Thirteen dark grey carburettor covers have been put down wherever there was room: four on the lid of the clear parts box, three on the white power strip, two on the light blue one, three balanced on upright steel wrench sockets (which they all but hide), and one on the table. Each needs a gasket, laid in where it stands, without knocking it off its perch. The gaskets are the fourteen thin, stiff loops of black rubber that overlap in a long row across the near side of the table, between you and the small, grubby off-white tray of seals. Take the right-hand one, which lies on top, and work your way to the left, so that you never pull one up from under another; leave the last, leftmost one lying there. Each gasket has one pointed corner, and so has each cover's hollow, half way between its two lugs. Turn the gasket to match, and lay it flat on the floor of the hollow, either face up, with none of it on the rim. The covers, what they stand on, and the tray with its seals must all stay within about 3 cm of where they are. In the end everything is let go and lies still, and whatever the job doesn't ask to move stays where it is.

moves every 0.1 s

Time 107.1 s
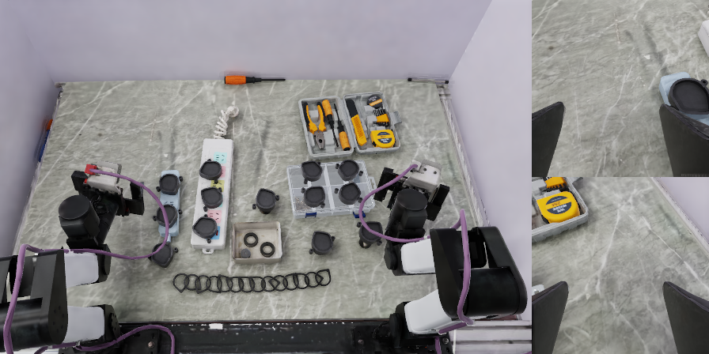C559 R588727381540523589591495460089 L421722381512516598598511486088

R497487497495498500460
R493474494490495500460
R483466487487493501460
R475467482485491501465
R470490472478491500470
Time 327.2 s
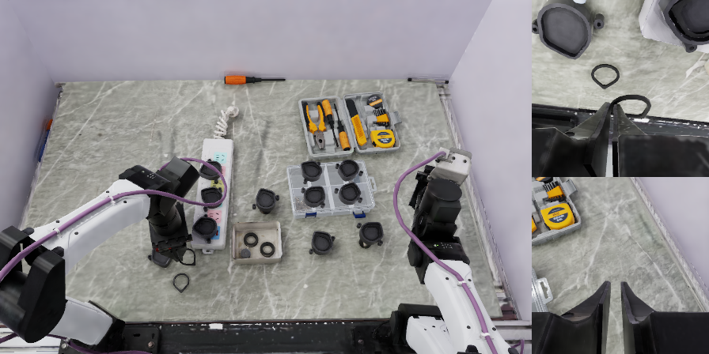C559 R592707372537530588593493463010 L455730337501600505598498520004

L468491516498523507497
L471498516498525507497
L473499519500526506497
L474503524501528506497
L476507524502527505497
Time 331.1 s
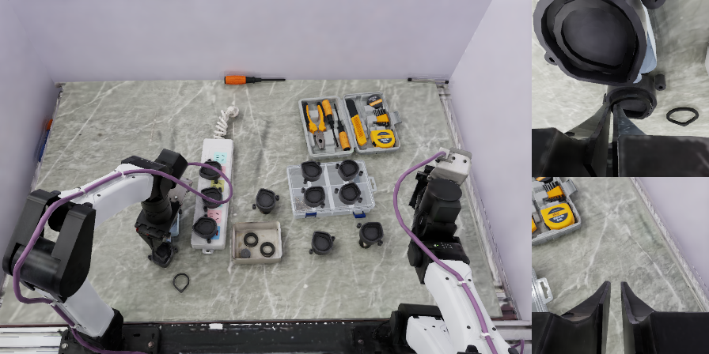C559 R592707372537530588593493463010 L440743346490600500595509470004

L500506496496500501497
L500503498
hold
hold
hold
L501500499499500500514
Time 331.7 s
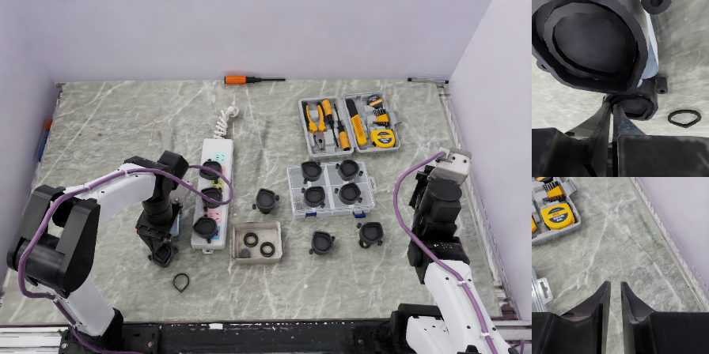C559 R592707372537530588593493463010 L440744345490599498595509469004

L501500499499500500506
L501499499500500500505
hold
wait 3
L502488502502500499500
L502477504503500498500
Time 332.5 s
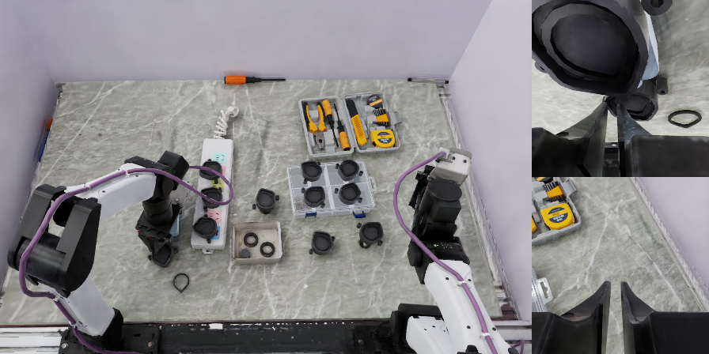C559 R592707372537530588593493463010 L440744345489599497595509469009

L502462505506500498500
L501450506510500497500
L496438507513500497500
L491432505513500497500
L478433508513500498500
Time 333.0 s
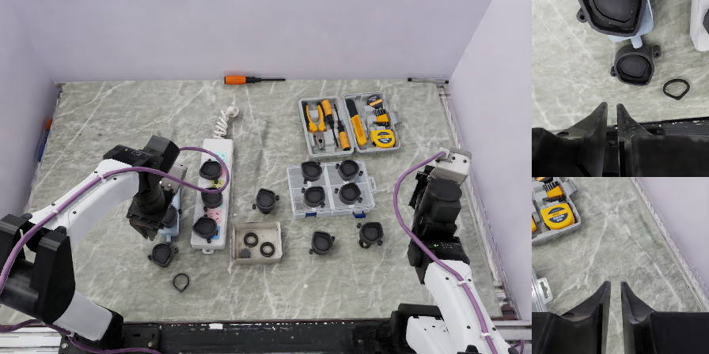C559 R592707372537530588593493463010 L440726347494599510595509471009

L466437511512500499500
L457454513511500500500
L455467514510502500500
L462479512508504500500
L463485515510505499500
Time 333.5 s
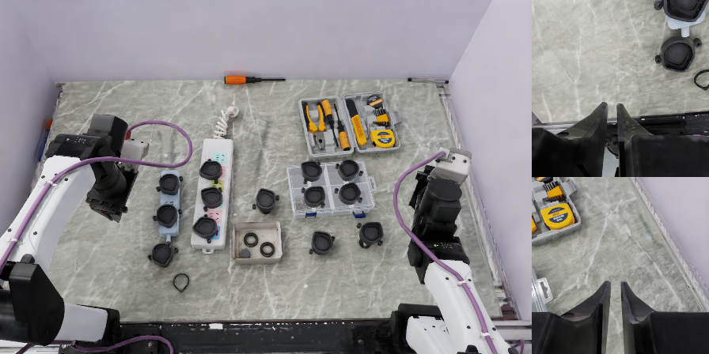C559 R592707372537530588593493463010 L424713351494598520596511476009

L464487520513506498500
L472488520513505497500
L472490523516505497500
L474493524516506497500
L480494521514505498500
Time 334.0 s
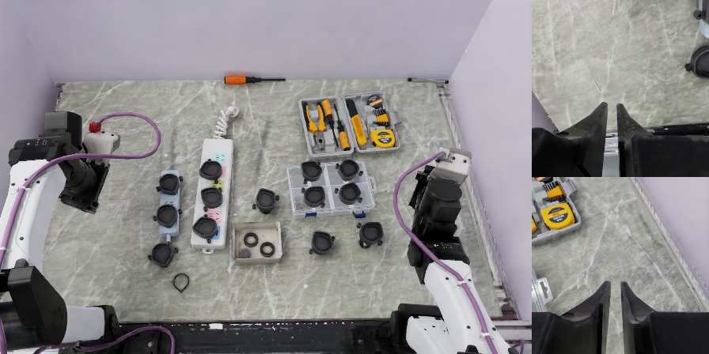C559 R592707372537530588593493463010 L411711356497595530597510477009

L480495520515505498500
L483496519515506498500
L486496517514505498500
L483495517515503498500
L488494518515504498500
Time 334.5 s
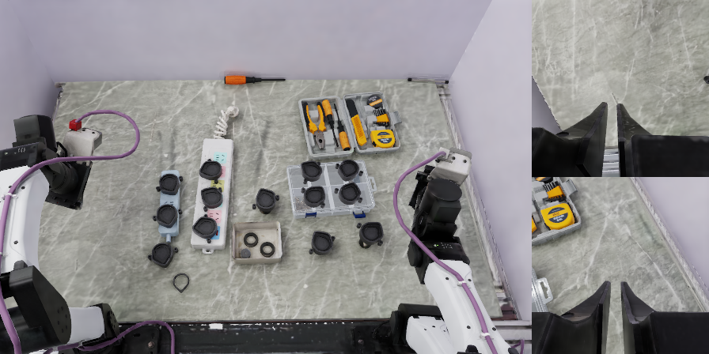C559 R592707372537530588593493463010 L404711359499592539597511477009

L488495517514504498500
L491494516513504499500
L493494515512504499500
L494494514511503499500
L492493513510503499500
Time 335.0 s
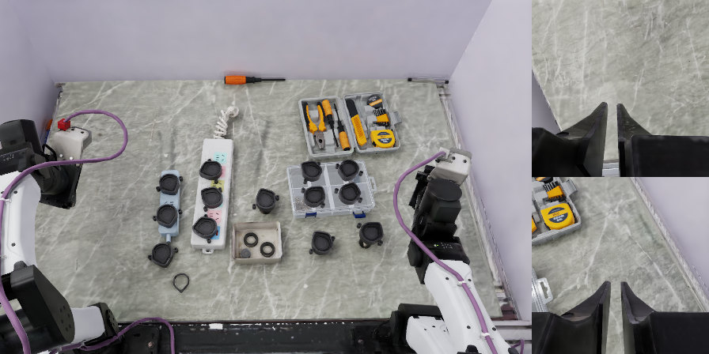C559 R592707372537530588593493463010 L400711361502589546597510477009

L492493513510502500500
L493494513510502500500
L496495512508503500500
L498495510507503500500
L499495509507502500500
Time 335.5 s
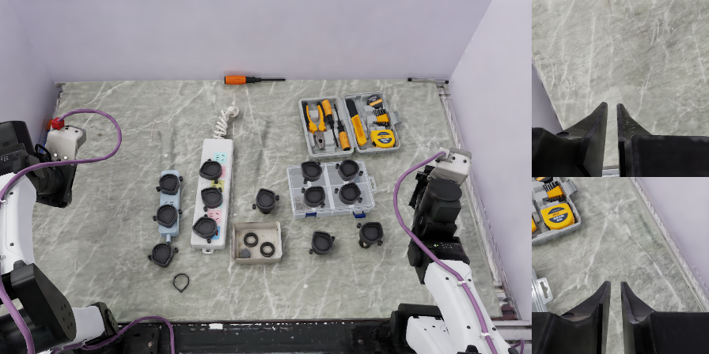C559 R592707372537530588593493463010 L398711362502587549597511477009

L499495509506502500500
L499495509506502500500
L499495508506502500500
L499495507505501500500
L500496505504501500500
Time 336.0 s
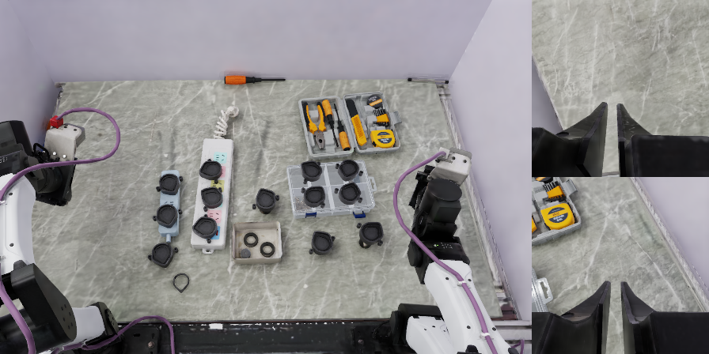C559 R592707372537530588593493463010 L397710364503585552596512476009

L500497503
hold
hold
hold
hold
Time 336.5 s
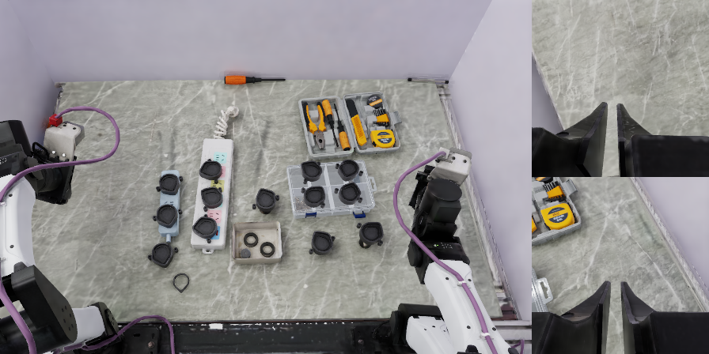C559 R592707372537530588593493463010 L397710365503584554596512475009

hold
hold
hold
hold
hold
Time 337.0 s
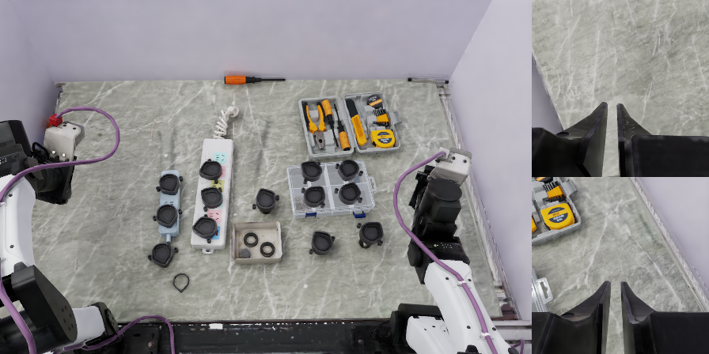C559 R592707372537530588593493463010 L397710365503584554596512475009

hold
hold
hold
hold
hold
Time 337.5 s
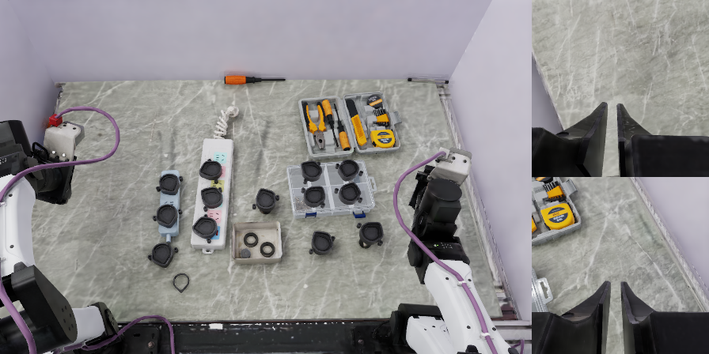C559 R592707372537530588593493463010 L397710365503584554596512475009

done
